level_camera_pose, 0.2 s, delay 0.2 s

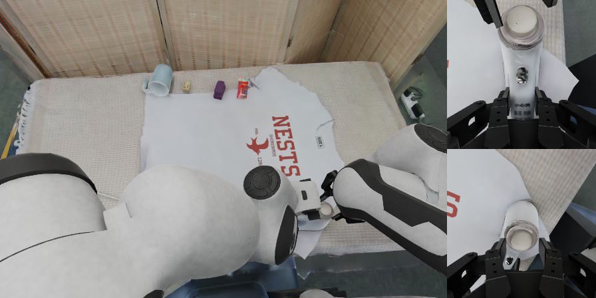R 282 712 195, -19 98 -8, 48 2 -88, 44. L 194 776 187, 38 92 3, 9 0 -100, 28. Camera 844, 0 89 46, 100 0 0
R571678299481598492548502412044 L548694297538592503509500400028

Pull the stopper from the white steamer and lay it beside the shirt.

R570681299480597489549500413044 L548695297538593503509500400000
